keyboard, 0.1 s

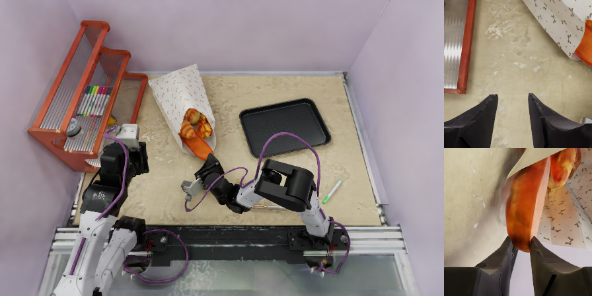R -43 929 447, -47 33 82, -25 -94 24, 18. L -262 775 382, 1 53 85, 100 0 -1, 38. Camera 977, 0 88 47, 100 0 0

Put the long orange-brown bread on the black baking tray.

R> x18
